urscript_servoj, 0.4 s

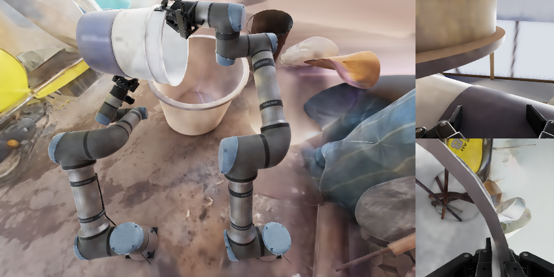R joints 96 -57 34 -148 -29 261, 689 145 755, 38 92 -7, 1 7 100, 9. L joints 96 -45 76 -246 -126 -199, 758 363 462, 73 -51 45, 55 83 4, 88. Camera -88 -49 1058, 56 2 -83, 0 -100 -2
servoj([1.6835, -0.9922, 0.5853, -2.5863, -0.5142, 4.5572]) # right
rq_move(229) # right
servoj([1.6792, -0.7810, 1.3329, -4.2924, -2.1971, -3.4800]) # left
rq_move(0) # left

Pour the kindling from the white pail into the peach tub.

servoj([1.6390, -0.9410, 0.5861, -2.8190, -0.4836, 4.7328]) # right
rq_move(255) # right
servoj([1.6867, -0.7526, 1.2344, -4.2038, -2.2388, -3.4290]) # left
